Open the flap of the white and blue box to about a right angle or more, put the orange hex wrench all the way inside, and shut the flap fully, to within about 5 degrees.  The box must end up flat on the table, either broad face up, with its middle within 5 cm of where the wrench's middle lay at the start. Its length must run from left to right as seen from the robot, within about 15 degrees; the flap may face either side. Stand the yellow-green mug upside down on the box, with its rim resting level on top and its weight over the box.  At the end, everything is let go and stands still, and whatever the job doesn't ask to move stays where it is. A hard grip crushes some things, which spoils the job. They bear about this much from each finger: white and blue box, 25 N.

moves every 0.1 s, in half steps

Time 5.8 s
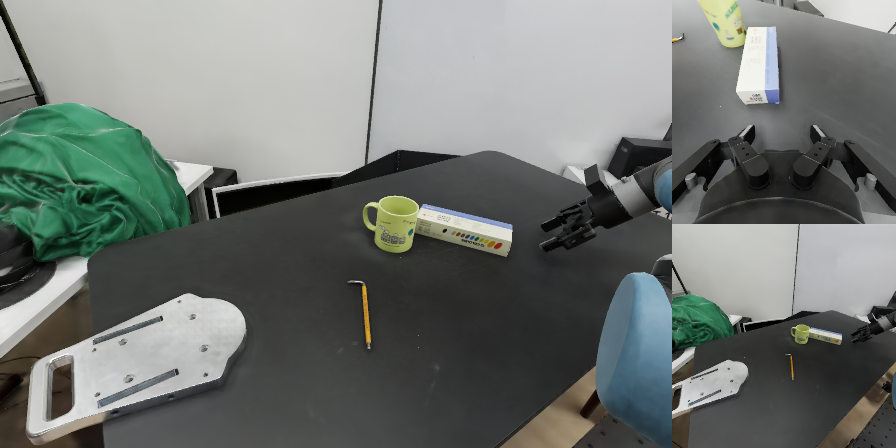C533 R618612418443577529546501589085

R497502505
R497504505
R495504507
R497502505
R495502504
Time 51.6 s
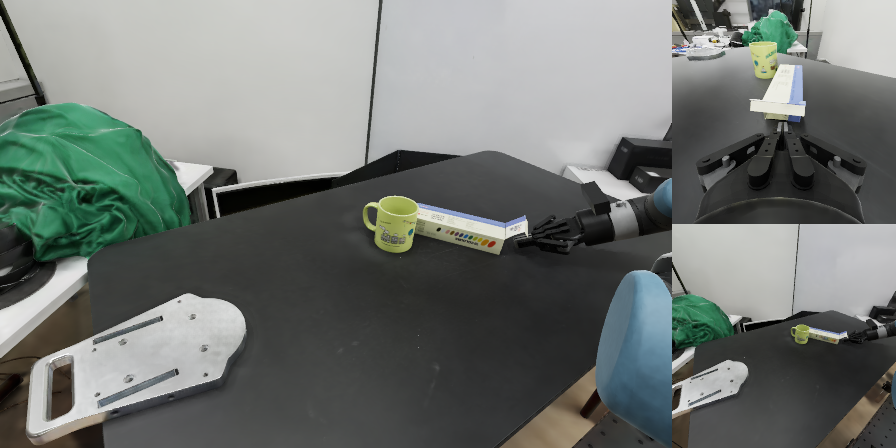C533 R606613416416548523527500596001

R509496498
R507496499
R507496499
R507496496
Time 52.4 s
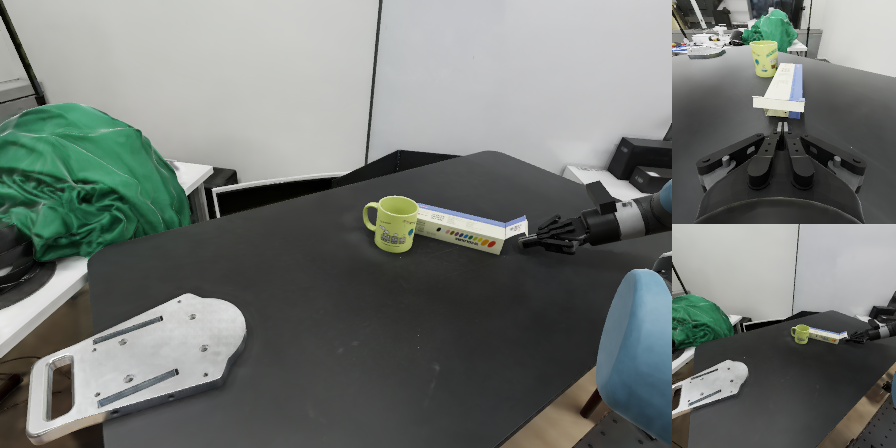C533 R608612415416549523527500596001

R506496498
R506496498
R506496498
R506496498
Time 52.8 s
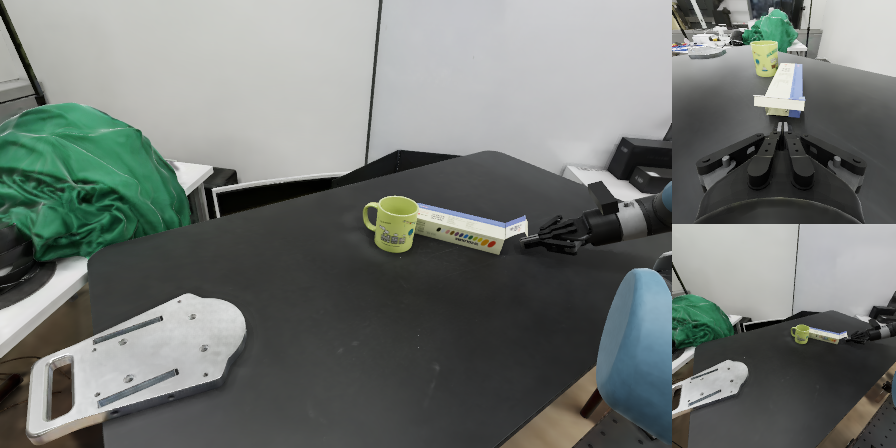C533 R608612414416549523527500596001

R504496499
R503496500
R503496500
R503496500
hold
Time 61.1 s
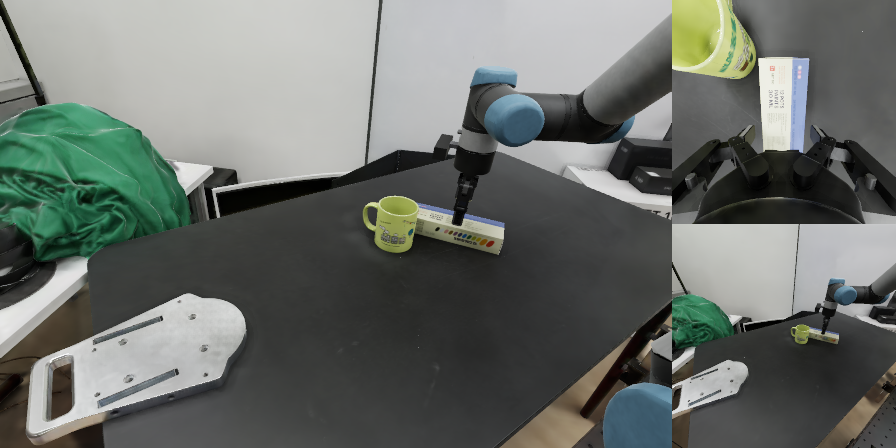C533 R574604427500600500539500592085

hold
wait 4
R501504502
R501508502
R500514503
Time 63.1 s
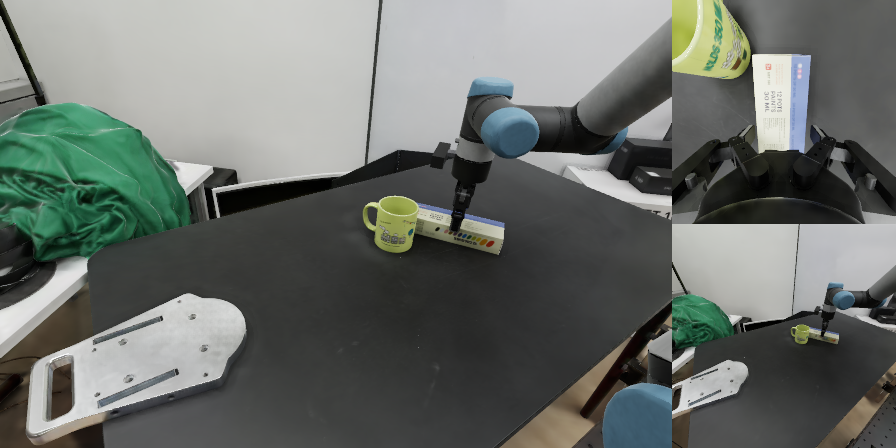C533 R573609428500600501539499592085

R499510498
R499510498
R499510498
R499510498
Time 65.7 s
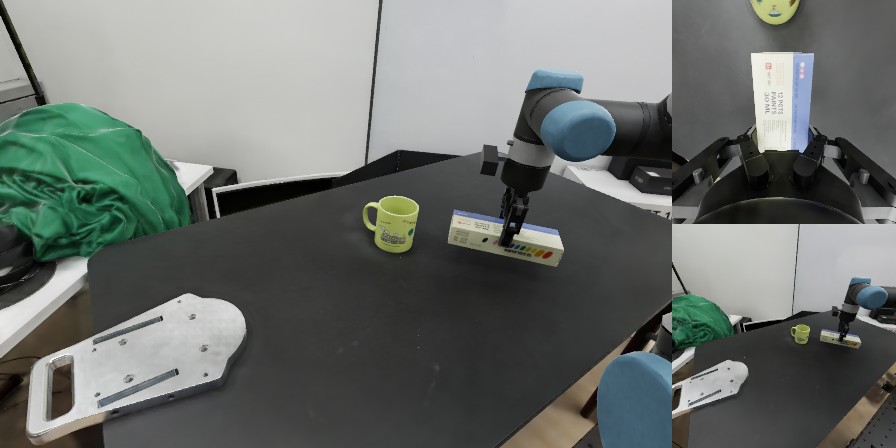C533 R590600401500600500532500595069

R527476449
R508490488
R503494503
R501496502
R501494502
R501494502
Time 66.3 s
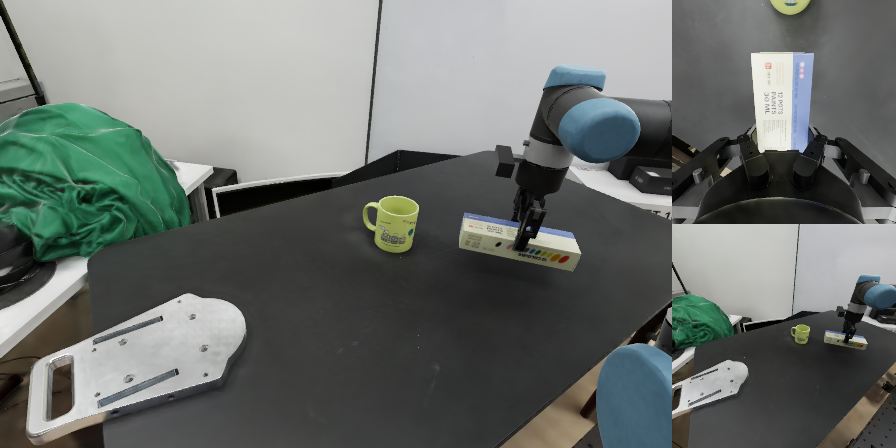C533 R592598397500600500530500595069

R501496502
hold
hold
R482502500500494500500
R431508492500480500500
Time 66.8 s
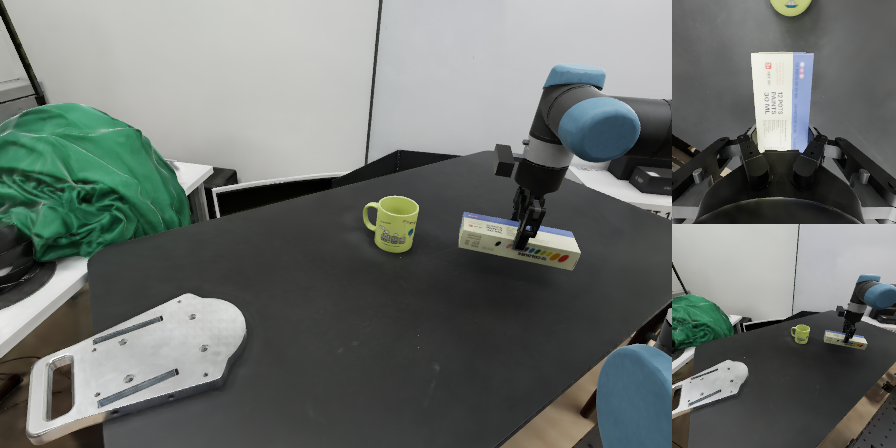C533 R590598397500600500528500596069

R360516479500458500500
R297524456500438500500
R258530428499424498500
R248534398499420498500
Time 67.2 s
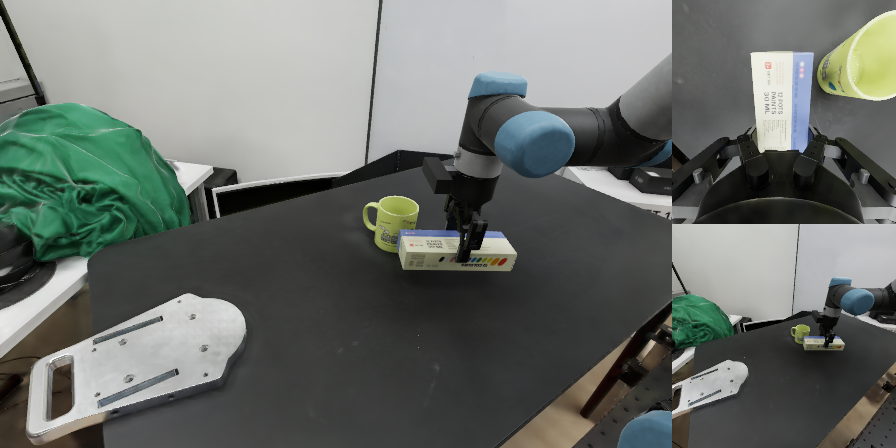C533 R555601389500600500491500600069

R260534374499420498500
R295532366498428501500
R343526381498442501500
R401520416500462500500
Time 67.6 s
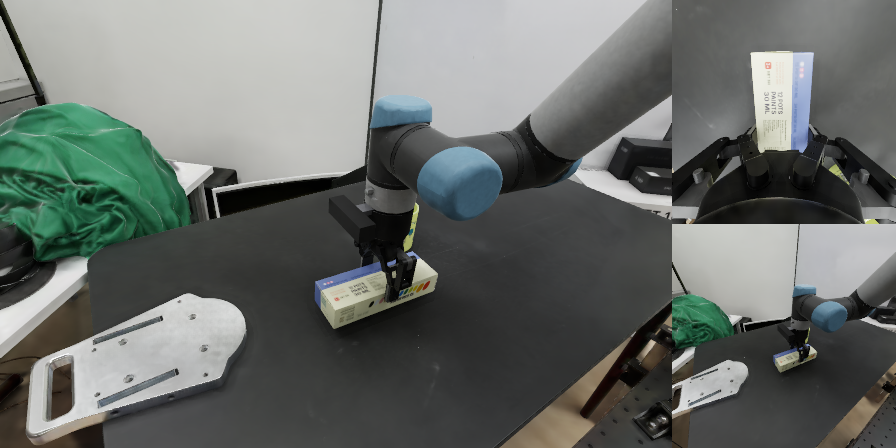C533 R520606368499600500451500587069

R457512458499482498500
R490506488
R500504497
R499504498
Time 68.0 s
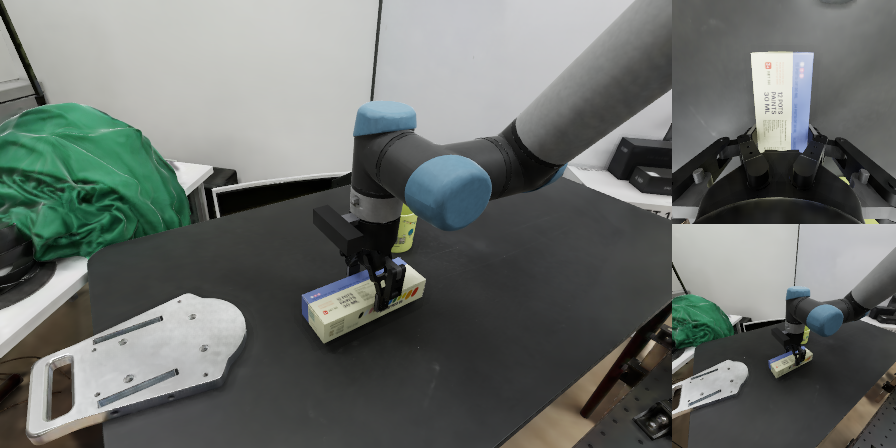C533 R517607364500600500447500585069

R500504497
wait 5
R500504500
R500506500
R500508500
R500508500
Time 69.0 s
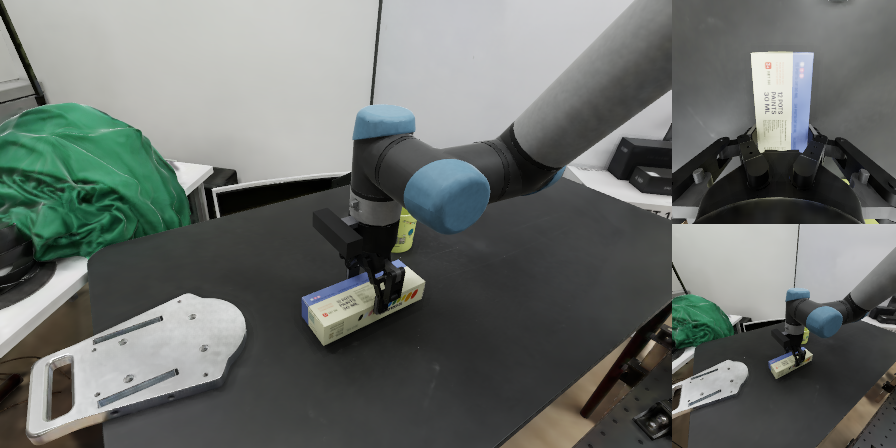C533 R517608364500600500447500585069

R500508500
R500506500
R500506500
R500506500
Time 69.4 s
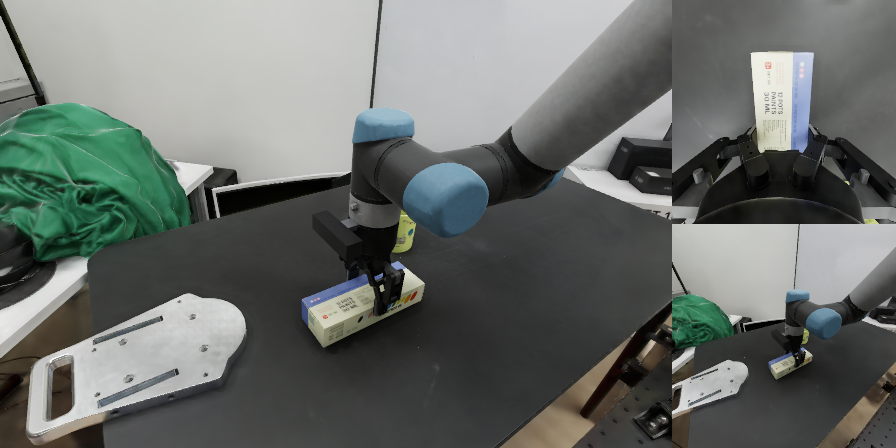C533 R517609364500600500447500585069

R500506500
R502506499
R502506499
R502506499
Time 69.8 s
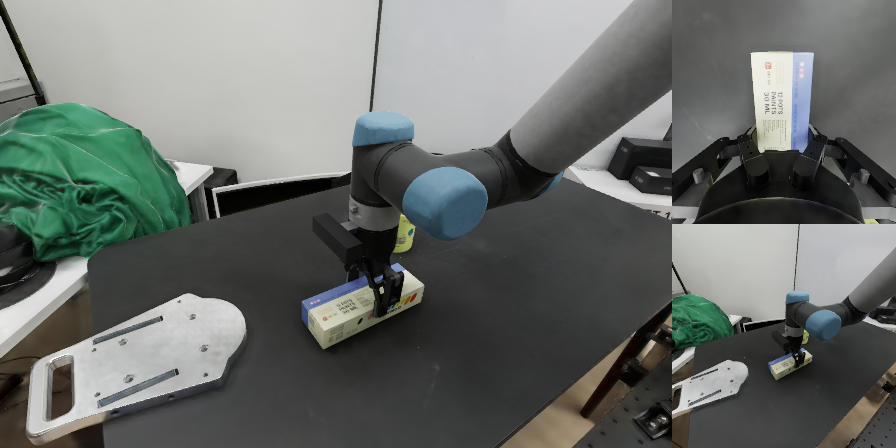C533 R517610364500600500447500585069

R500504500
R500504500
R500506500
R500504500
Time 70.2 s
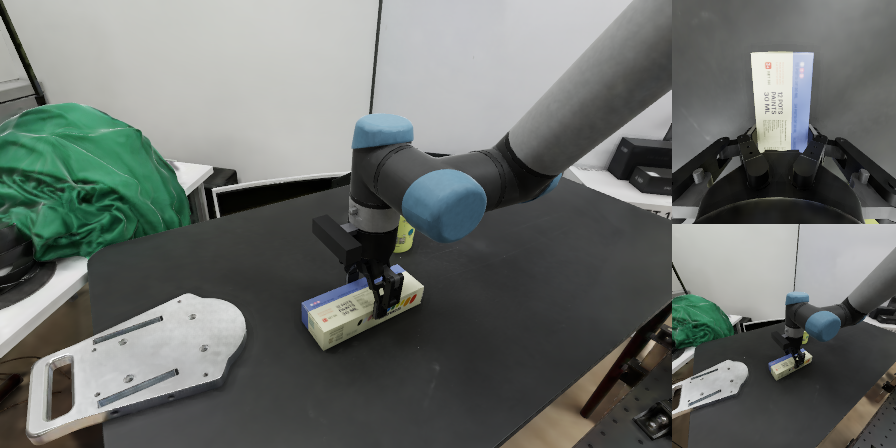C533 R517611364500600500447500585069

R500502500500500500516
R502500499500500500516
R502500499500500500515
hold
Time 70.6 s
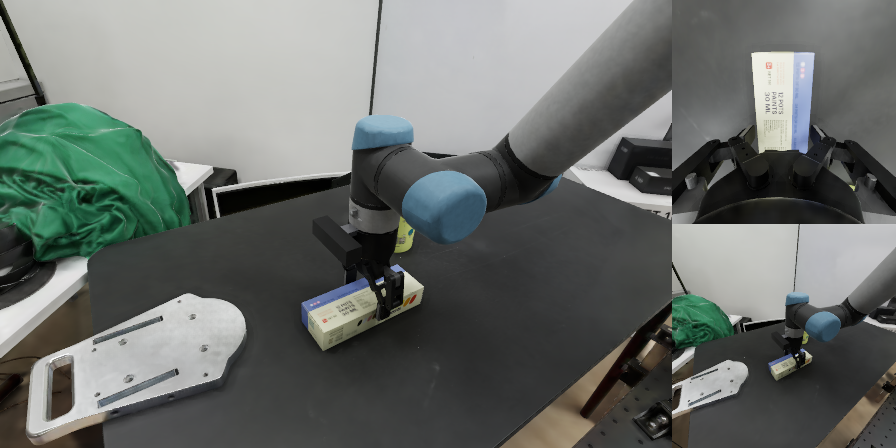C533 R517611364500600500447500585085

hold
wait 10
R500488500
R500476500
R500466500
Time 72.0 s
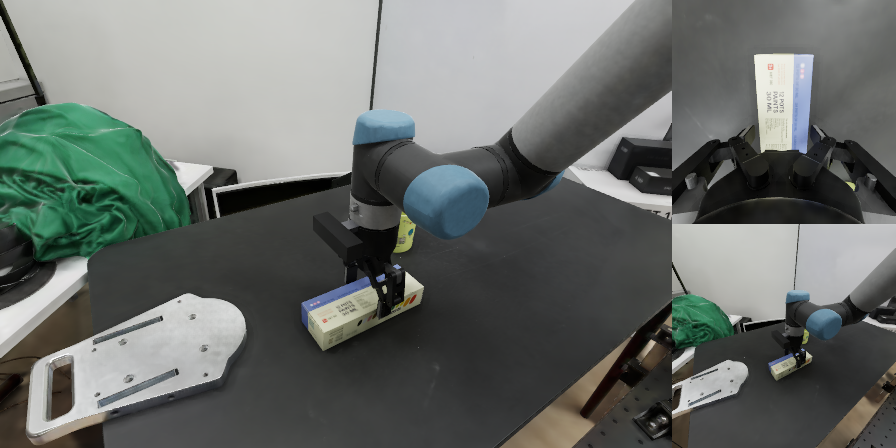C533 R517608364500600499447500585085

R498466501
R498466501
R500472503
R500482503
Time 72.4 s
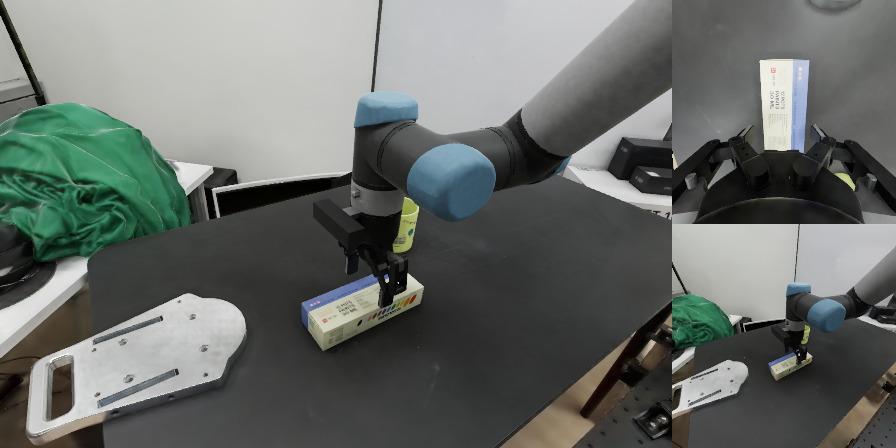C533 R517603364500600499447501585085

R498492504
R497498503
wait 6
R501500502500498497500
R503502510498490494500
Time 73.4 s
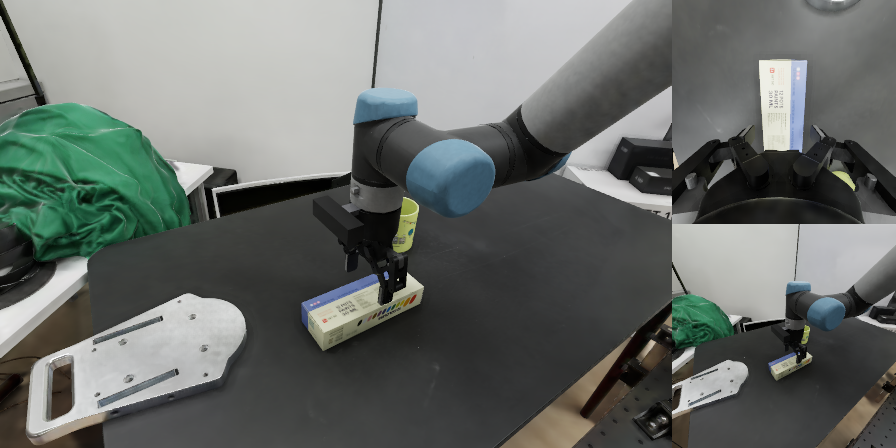C533 R517602365501600500446501584085

R508502522495478488500
R511504535492466481500
R516502544488456476500
R518500550484448472500
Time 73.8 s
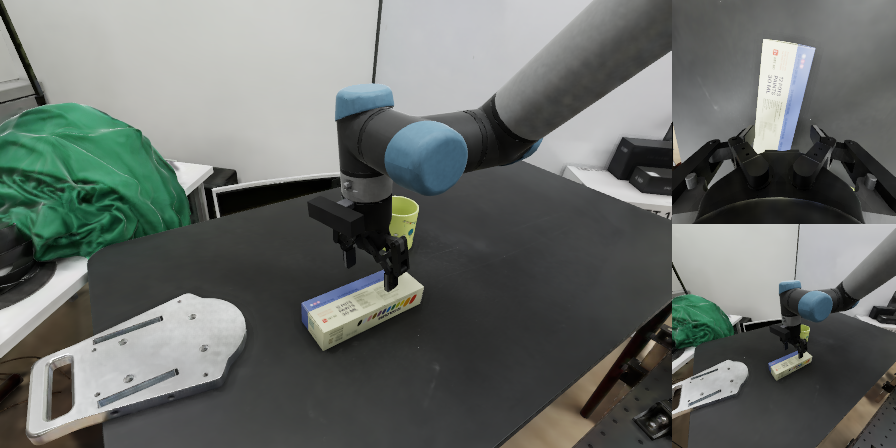C533 R519603371513599496430512570085

R520494556477442470500
R523490559475436466500
R523484562469432466500
R521478560466430468500
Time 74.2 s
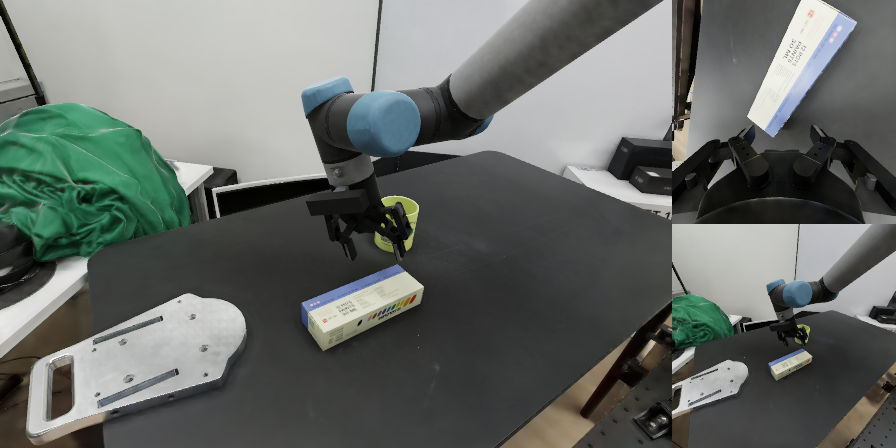C533 R523600382536593490414537534085

R520472561462430470500
R519468557460434471500
R518466556457436471500
R514466551458444475500
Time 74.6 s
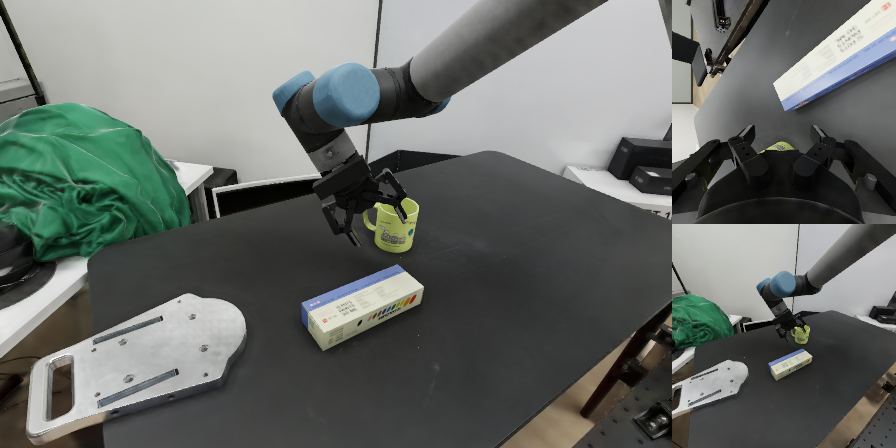C533 R526593392557581487418556486085

R512470545461450478500
R508474535467460483500
R506480526476470486500
R503488516484482493500
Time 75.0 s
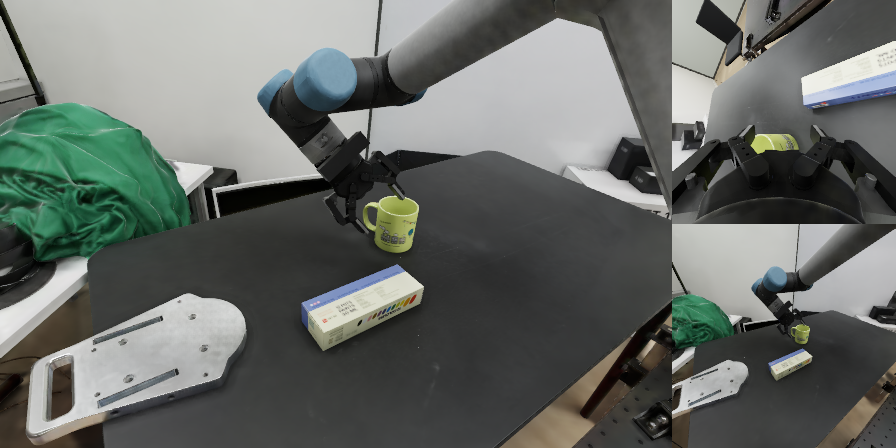C533 R528588399568572487431558457085

R501498507492492496500
hold
R500504500
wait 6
R501500504496496498500
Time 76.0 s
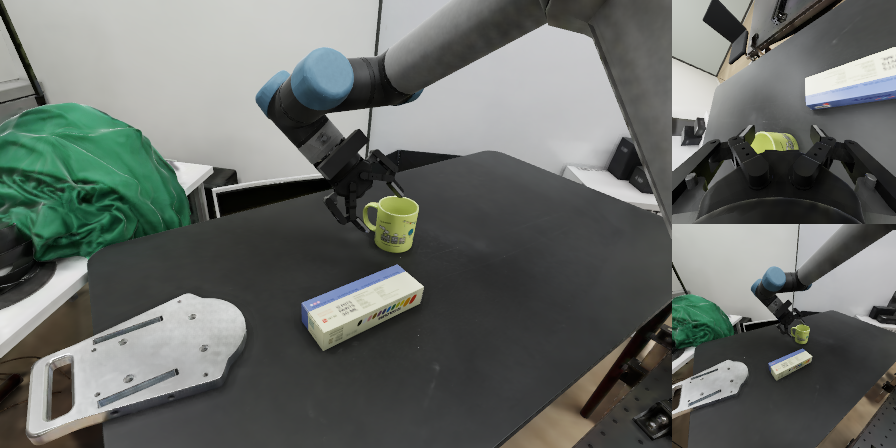C533 R528588399569571487432558454085

R502502514488486495500
R503502529474472488500
R503502541461458481500
R502502553448450475500
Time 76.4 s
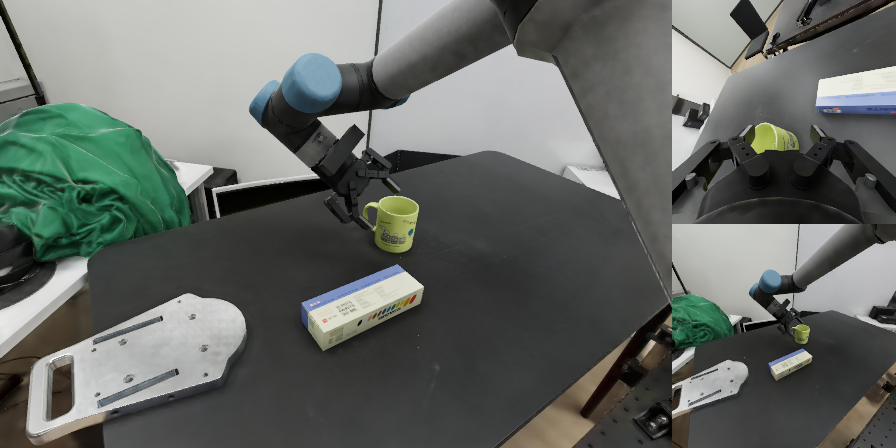C533 R528589405577563489448553433085

R499504561441444473500
R496506564436444473500
R493508563434444471500
R491508557434450471500
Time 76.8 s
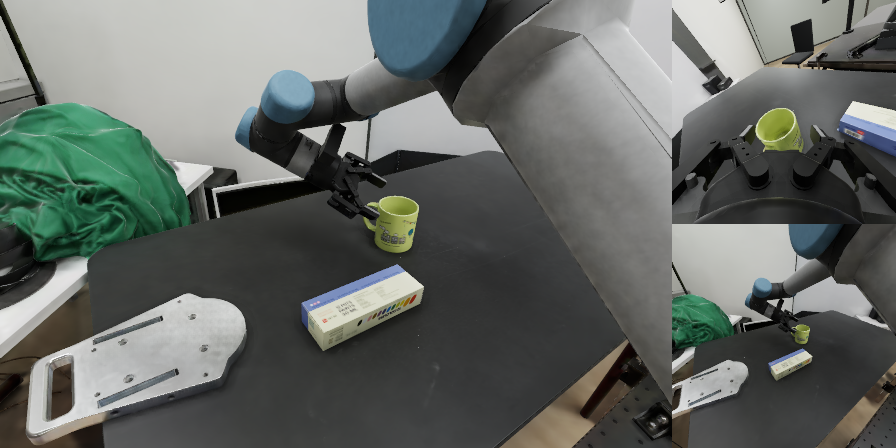C533 R528589416589545497484526405085

R488508551443458475500
R489506540455468480500
R492506525471480487500
R498504510486490493500
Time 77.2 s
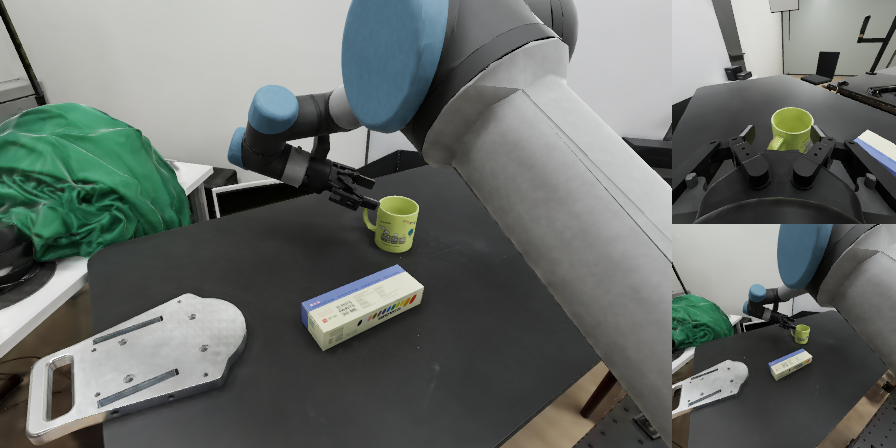C533 R526591423594534504504501400085

hold
hold
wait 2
R499512498501500494500
R497522500501500486500
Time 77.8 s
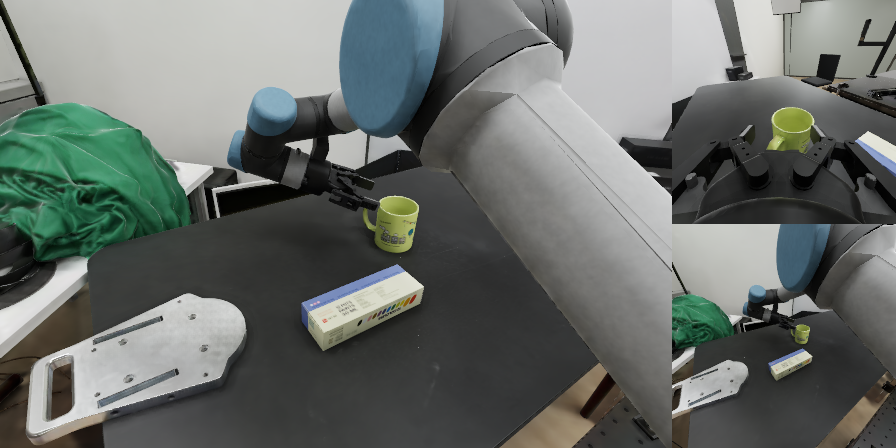C533 R526592423595532504504500400085

R497532500502500480500
R498530501500500482500
R499532498500500482500
R497530500500500482500
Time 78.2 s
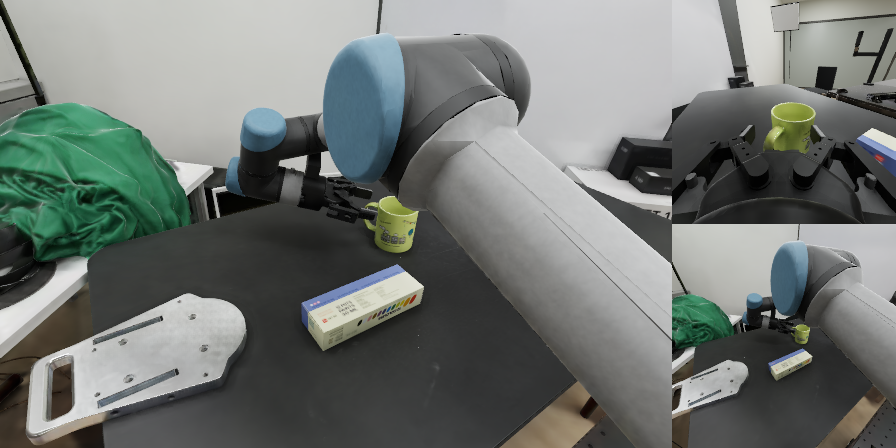C533 R525597423598521504504500400085

R497532500502500480500
R498530501500500482500
R498528501502500483500
R497528500500500484500
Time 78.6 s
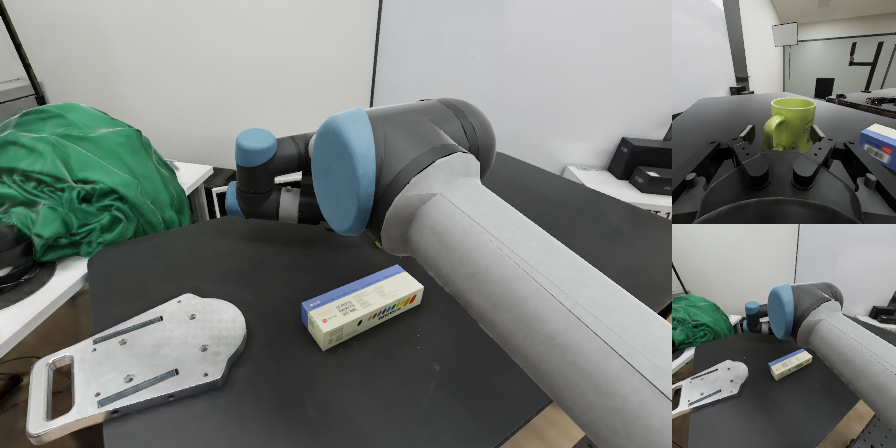C533 R525602423599509504504500400085

R497522500501500489500
R499520498501500494500
R500520500
R500518500
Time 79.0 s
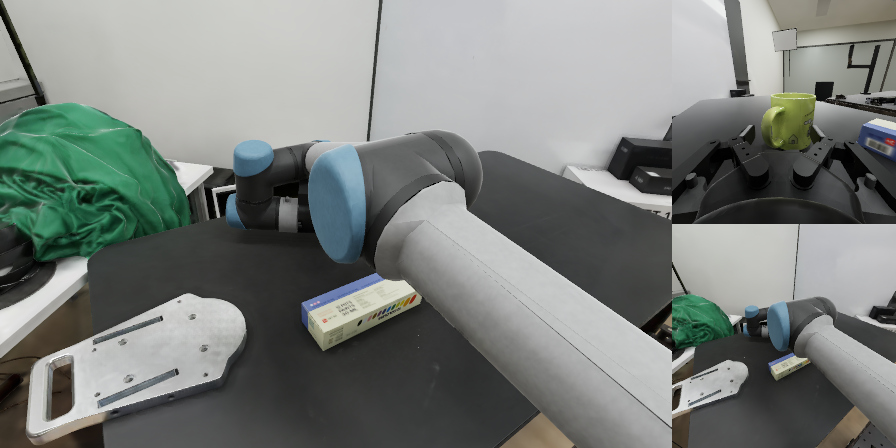C533 R525606422600506504504500400085

R496510495500500500475
R494504489500500500475
R491500486500500500476
R493498488502500499491
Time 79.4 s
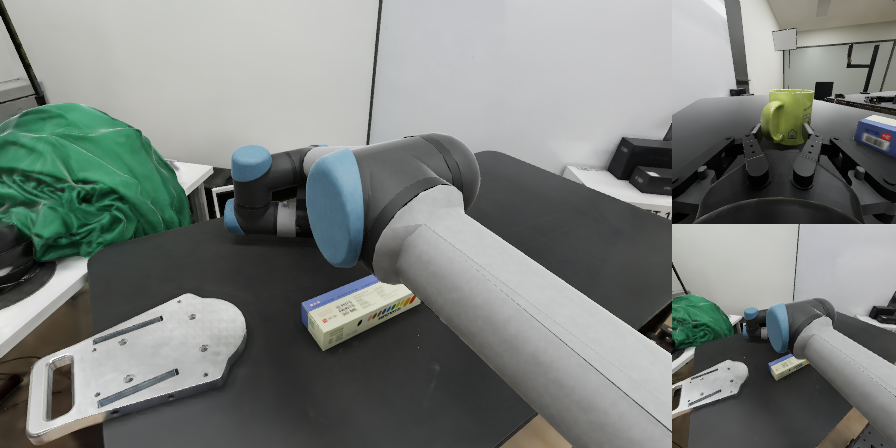C533 R524607421600505504504499400060

R492494491
R494496492
R495496491
R495496491
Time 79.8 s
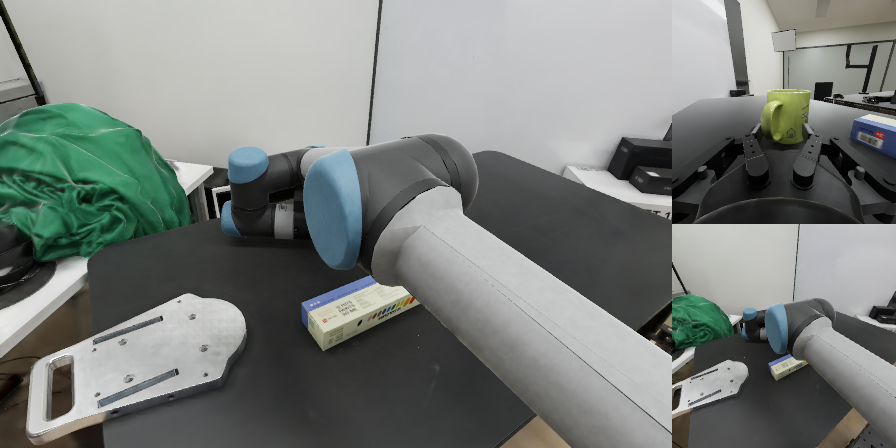C533 R523607419600505504504500400060

R494496492
R495496494
R496496495
R497496497
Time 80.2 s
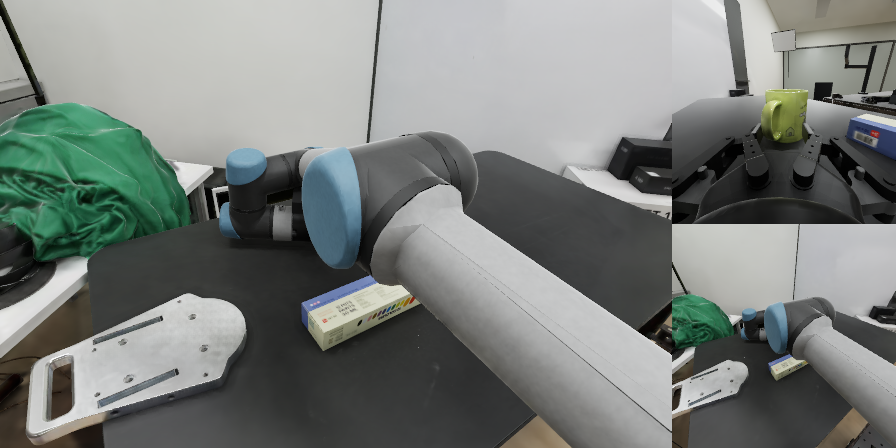C533 R522607418600505504504500400060

R497494500501500502470
R499494498500500500470
R500496500500500500471
R498494501500500500486
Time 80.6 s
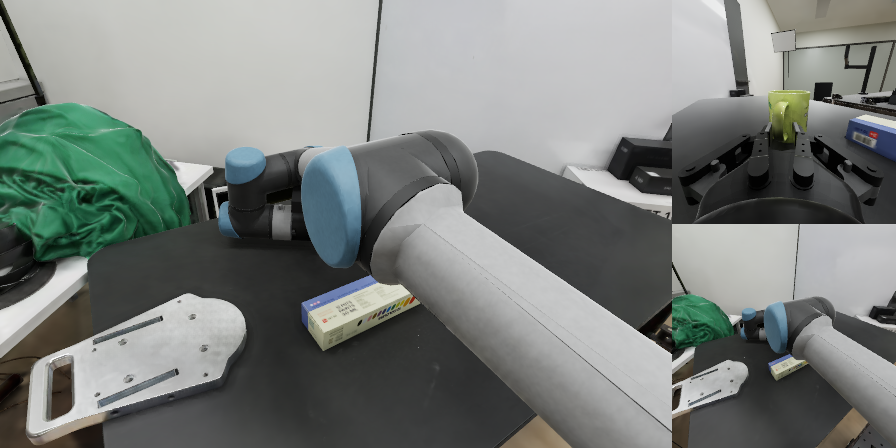C533 R522607418600505504504500400030

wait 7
R499498498
R497500500
R494500499
R494500499
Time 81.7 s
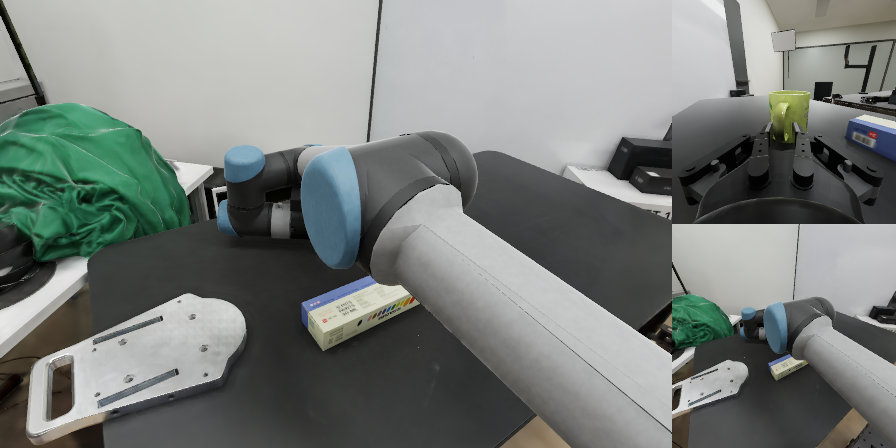C533 R521606418600505504504500400030

R493502498
R495506497
R493506498
R496508498
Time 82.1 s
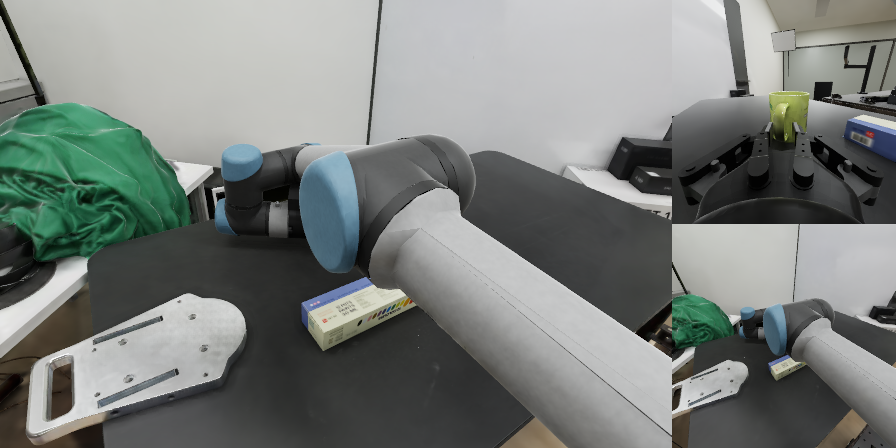C533 R520606418600505504504500400030

R496508498
R497508497
R497508497499500498470
R500508497499500498470
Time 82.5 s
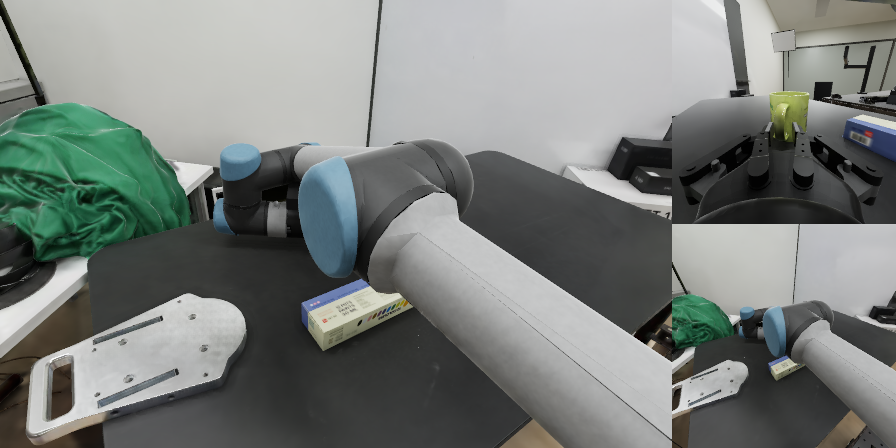C533 R520606418600505504504500400022

R500508497500500500471
R500508497500500500485
R500508497500500500484
R500508497499500498484
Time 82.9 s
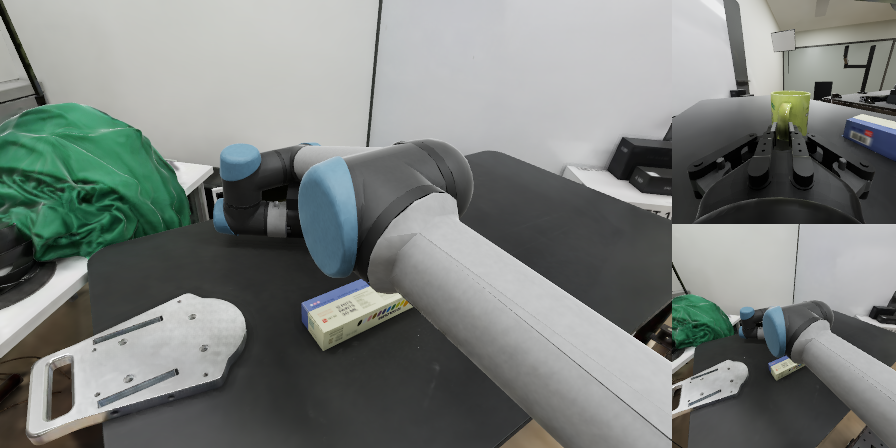C533 R520606418600505504504500400016

R500508497
R500506500
R502506499
R502506499
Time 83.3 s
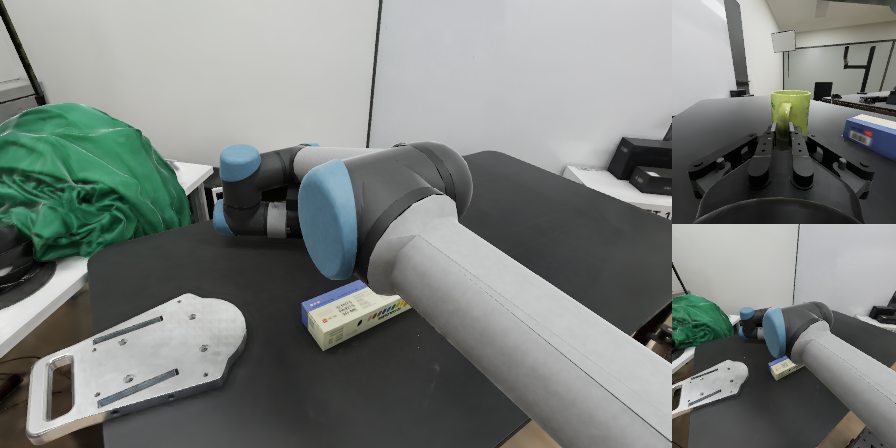C533 R520606418600505504504500400016

R502506499
R500506500
R500506500
R502504499
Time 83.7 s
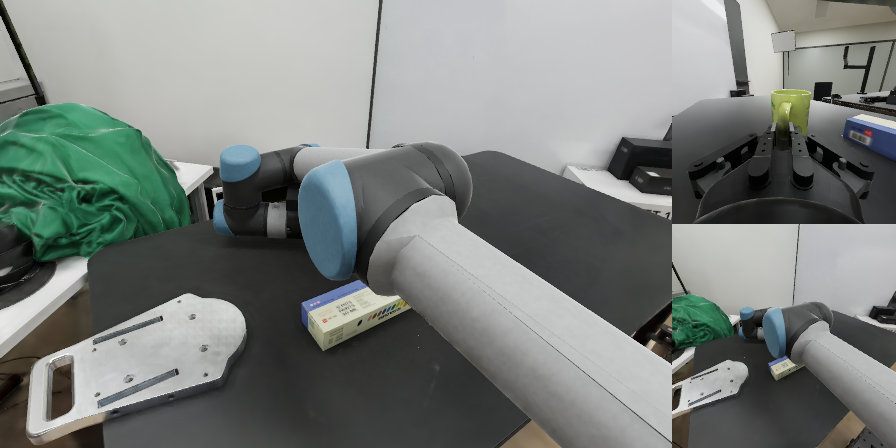C533 R520606418600505504504500400016

R502504499
R502504499
R500504500
R500504500
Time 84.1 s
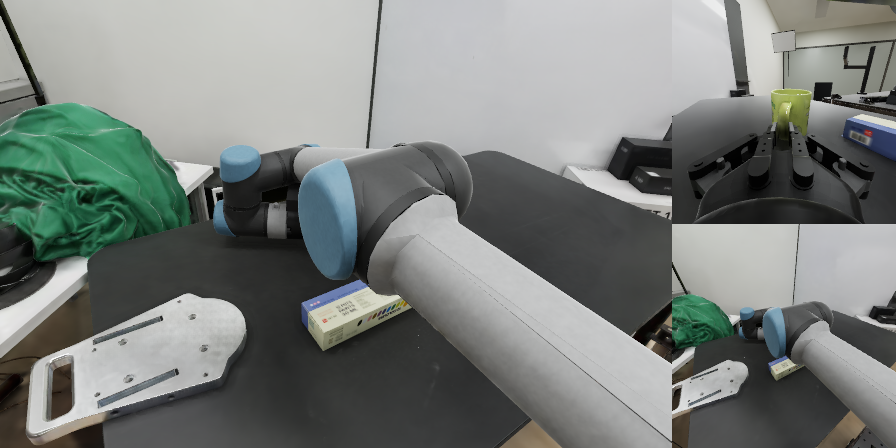C533 R520606418600505504504500400016

hold
hold
hold
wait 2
R500504500500500500516
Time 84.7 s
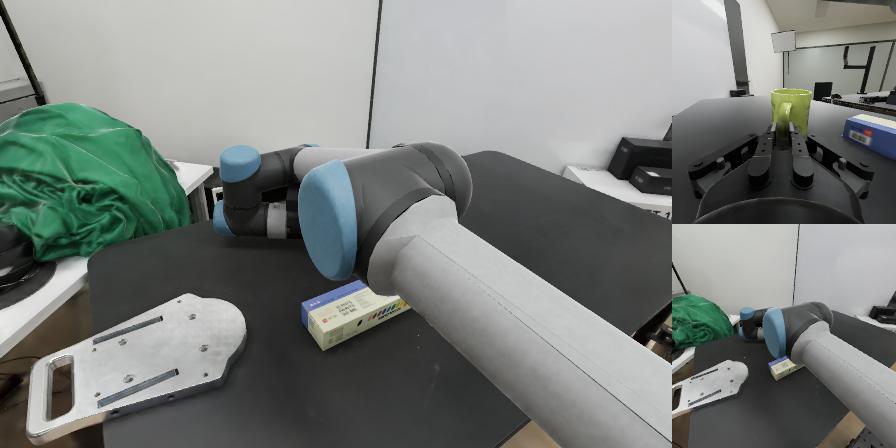C533 R520606418600505504504500400016

R500504500500500500516
R500504500500500500516
R502502499500500500509
hold
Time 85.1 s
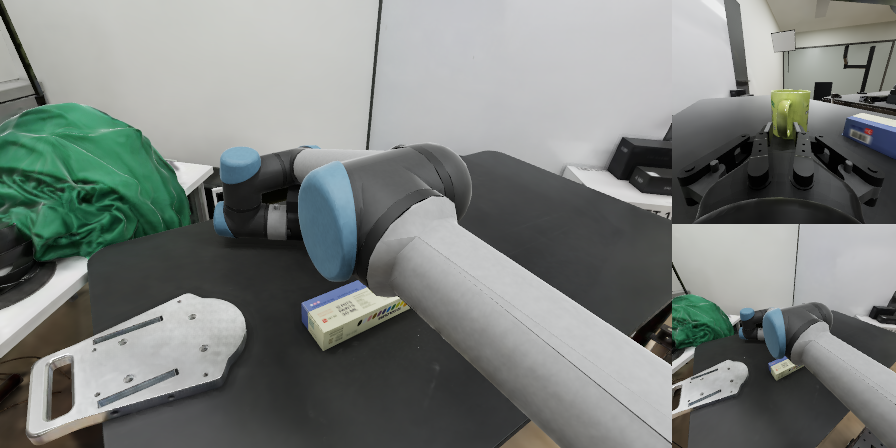C533 R520607418600505504504500400032

hold
R498494501
R498496501
hold
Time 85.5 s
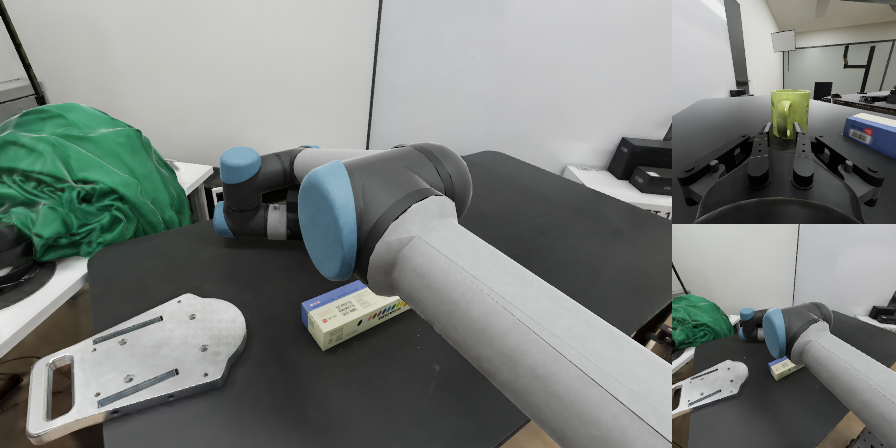C533 R520607418600505504504500400032

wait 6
R503500500
R504500499
R506500501
R507498502
